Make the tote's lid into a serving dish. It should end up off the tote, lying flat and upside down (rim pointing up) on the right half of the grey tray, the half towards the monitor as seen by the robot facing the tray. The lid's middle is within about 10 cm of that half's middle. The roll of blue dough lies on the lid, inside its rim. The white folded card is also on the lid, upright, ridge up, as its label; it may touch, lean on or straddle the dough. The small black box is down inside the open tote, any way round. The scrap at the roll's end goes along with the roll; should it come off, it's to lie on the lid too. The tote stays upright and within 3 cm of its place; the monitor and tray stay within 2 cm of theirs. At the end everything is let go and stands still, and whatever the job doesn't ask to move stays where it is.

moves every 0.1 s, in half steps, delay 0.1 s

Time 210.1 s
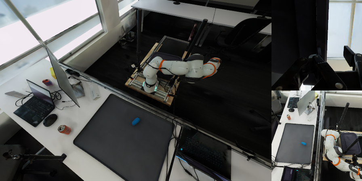C556 R630696479408499540500400498046e610638394

R479454495503498521500
R477460494506496526500
R477464494507496531500
R483472494510496533500
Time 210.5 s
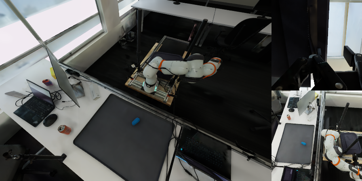C556 R628691479409490540509401494046e610639394

R487476493511496538500
R490478491513496538500
R494478490513496540500
R498476491513496538500
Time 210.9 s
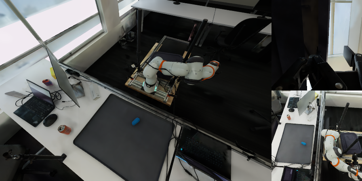C556 R627689479412473539524404488046e611645393

R500476490513496538500
R502476490512494536500
R498474491511494530500
R494472492508494525500
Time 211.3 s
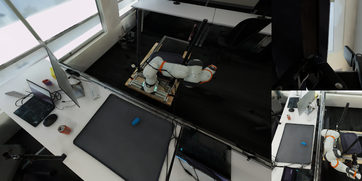C556 R627688479417460538536408483046e612650392

R492476492506492518500
R492478492503492513500
R492480490502492509500
R492482490501494506500
